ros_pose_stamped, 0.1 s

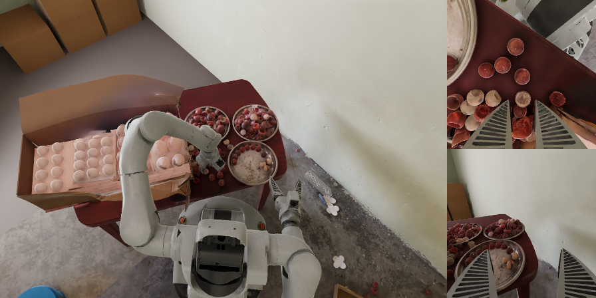R 360 -268 202, 94 -2 -35, -3 -100 0, 119. L 463 103 51, 6 9 -99, -78 63 1, 41. Camera -152 -1 1328, 50 1 -87, 7 -100 2
right_pose: {position: {x: 0.3601, y: -0.2681, z: 0.2018}, orientation: {x: 0.821, y: -0.012, z: 0.571, w: 0.006}}
right_gripper: {position: 0.1192}
left_pose: {position: {x: 0.4630, y: 0.1033, z: 0.0509}, orientation: {x: -0.430, y: 0.901, z: 0.028, w: 0.049}}
left_gripper: {position: 0.0406}

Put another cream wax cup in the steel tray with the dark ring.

left_pose: {position: {x: 0.4603, y: 0.1025, z: 0.0452}, orientation: {x: -0.462, y: 0.885, z: 0.027, w: 0.047}}
left_gripper: {position: 0.0418}
